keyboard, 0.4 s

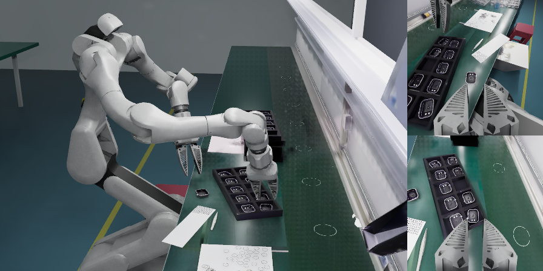R 224 785 1534, 20 90 38, 97 -12 -22, 43. L -43 788 1745, 19 85 -48, -93 0 -37, 46. Camera 870, 0 34 94, 100 0 0

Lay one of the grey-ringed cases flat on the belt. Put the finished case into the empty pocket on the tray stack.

R> d7 f13 w4 k1 q2 j1 x13 L> f11 s12 i1 e2 j1 x13
